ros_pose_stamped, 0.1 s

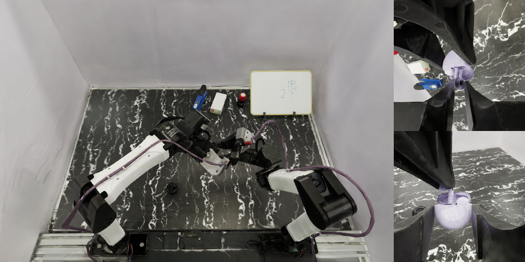R 290 -35 193, 25 96 12, 97 -26 1, 50. L 279 -5 219, 14 -54 -83, -67 57 -48, 13. Camera -123 31 975, 53 -1 -84, -1 -100 0
right_pose: {position: {x: 0.2902, y: -0.0349, z: 0.1932}, orientation: {x: -0.525, y: -0.408, z: -0.594, w: 0.453}}
right_gripper: {position: 0.0496}
left_pose: {position: {x: 0.2789, y: -0.0050, z: 0.2192}, orientation: {x: 0.366, y: -0.884, z: 0.288, w: 0.040}}
left_gripper: {position: 0.0131}

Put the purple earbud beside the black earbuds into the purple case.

right_pose: {position: {x: 0.2902, y: -0.0349, z: 0.1931}, orientation: {x: -0.524, y: -0.408, z: -0.595, w: 0.453}}
right_gripper: {position: 0.0383}
left_pose: {position: {x: 0.2744, y: -0.0087, z: 0.2147}, orientation: {x: 0.374, y: -0.877, z: 0.296, w: 0.055}}
left_gripper: {position: 0.0080}
